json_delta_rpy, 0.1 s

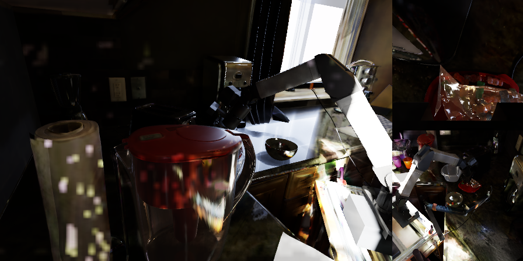R 492 -147 30, 52 5 -86, 9 -100 0, 25. Camera 341 606 398, 32 -88 -36, -93 -35 4

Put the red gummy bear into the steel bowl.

{"arm": {"position": {"x": 0.5, "y": 1.5, "z": 0.0}, "rotation": {"roll": 0.3, "pitch": 0.0, "yaw": 0.2}, "grip": 0.04}}
